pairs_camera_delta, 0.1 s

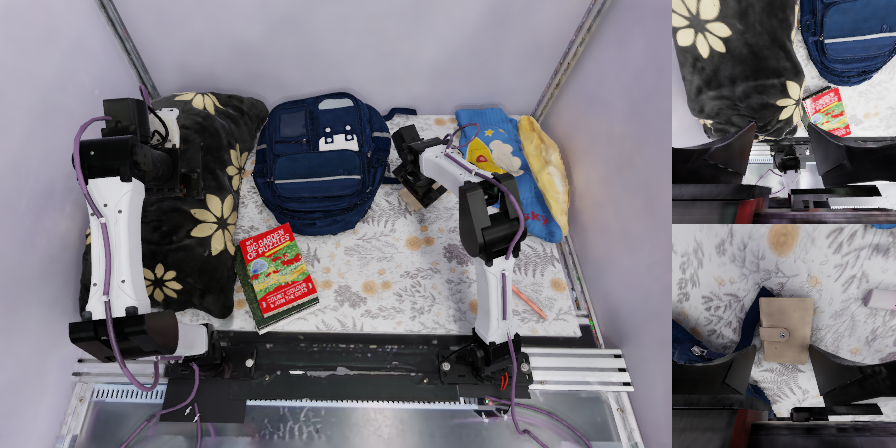R 222 -91 1108, 36 10 93, 60 74 -31, 86. L -311 -69 799, 2 -6 100, 100 2 -2, 83. Camera 946, -2 -51 -86

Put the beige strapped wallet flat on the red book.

R: position x=-1 y=+11 z=+8 rotation rx=-5.6 ry=+2.9 rz=-1.6 grip=+1 | L: position x=+0 y=+0 z=+0
